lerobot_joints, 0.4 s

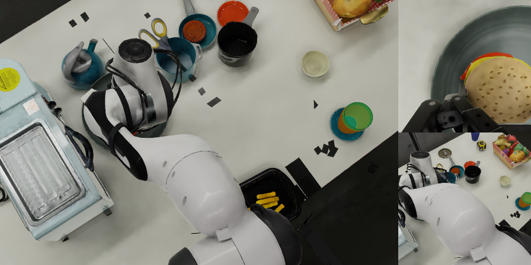R joints -23 41 14 -86 6 122 68, 686 -97 96, -2 25 -97, 99 12 1, 65. Camera 315 -61 1281, 19 -14 -97, -60 -80 0
{"j1.pos": -23.4, "j2.pos": 41.1, "j3.pos": 13.8, "j4.pos": -86.2, "j5.pos": 5.9, "j6.pos": 122.5, "j7.pos": 67.6, "grip.pos": 74}

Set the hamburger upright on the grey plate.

{"j1.pos": -23.2, "j2.pos": 43.0, "j3.pos": 13.9, "j4.pos": -82.3, "j5.pos": 5.9, "j6.pos": 119.7, "j7.pos": 67.7, "grip.pos": 29}
